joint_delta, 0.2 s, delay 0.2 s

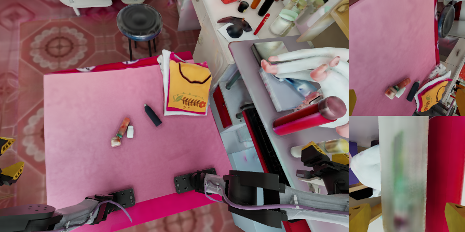R joints -112 90 94 -75 -69 110, 31 -530 332, 82 -45 -34, 48 88 -1, 69. L joints 66 100 88 -84 49 3, 235 408 204, 66 -37 -65, 61 -25 75, 93. Camera 87 -19 776, 29 -17 -94, -22 -97 11

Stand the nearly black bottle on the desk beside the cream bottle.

R424458497395477395500
